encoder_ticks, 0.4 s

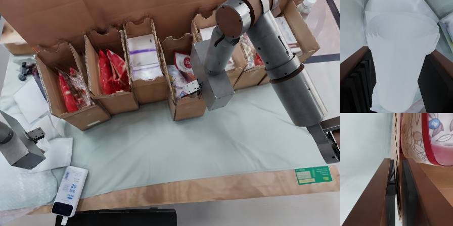R joints -41 60 61 -89 50 118 -65, 492 -306 193, 0 0 -100, 96 28 0, 4. L joints -115 -95 140 -107 -23 130 -27, 352 181 129, -6 9 -99, -74 -68 -2, 29. Camera 256 -203 732, 31 -1 -95, -2 -100 1
1579,2730,2744,1036,2615,3390,1304,4,739,964,3644,829,1791,3530,1739,29

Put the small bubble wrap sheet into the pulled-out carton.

1466,2668,2786,770,2706,3463,1470,2,664,960,3660,729,1713,3425,1788,22
